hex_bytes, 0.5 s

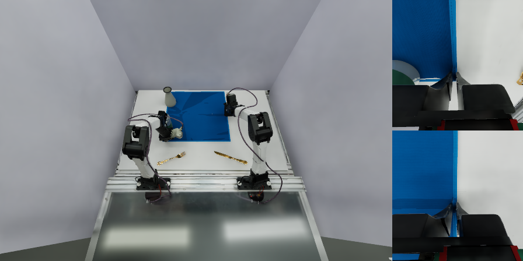R 236 951 705, 0 76 64, 100 -1 1, 8. L -214 956 479, 27 96 -1, 1 -1 -100, 9. Camera 972, 0 86 50, 100 0 0

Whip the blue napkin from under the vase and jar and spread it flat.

7F06A67EF8107F47E6FFF6B083C76D800800800FFF
